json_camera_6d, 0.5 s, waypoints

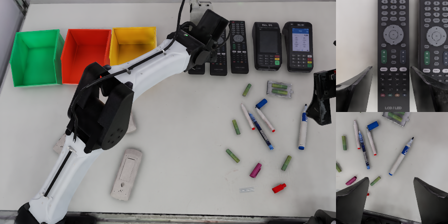R 343 -12 572, -11 -15 98, 97 -23 7, 73. L 86 -184 824, 7 -38 92, 100 4 -5, 61. Camera 703, -4 -42 -91
{"right": {"position": [0.343, -0.012, 0.572], "rotation": [-0.217, -0.961, -0.169, 0.970, -0.232, 0.071], "gripper": 0.073}, "left": {"position": [0.086, -0.184, 0.824], "rotation": [0.016, -0.923, -0.384, 0.998, 0.039, -0.054], "gripper": 0.061}}

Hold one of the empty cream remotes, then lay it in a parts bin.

{"right": {"position": [0.343, -0.012, 0.572], "rotation": [-0.218, -0.962, -0.168, 0.970, -0.232, 0.072], "gripper": 0.074}, "left": {"position": [0.057, -0.137, 0.660], "rotation": [-0.056, -0.899, -0.433, 0.998, -0.041, -0.045], "gripper": 0.061}}
